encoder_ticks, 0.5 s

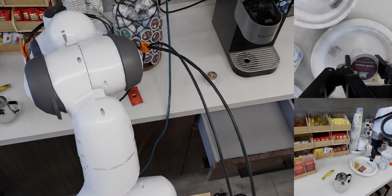R joints 8 19 5 -121 -3 141 -25, 563 133 97, 0 0 -100, -64 77 0, 44. Camera -212 -27 1107, 55 -8 -83, -14 -99 0
2145,2269,2101,674,2016,3651,1759,44

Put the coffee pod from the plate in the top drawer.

2142,2198,2094,707,2027,3550,1797,3
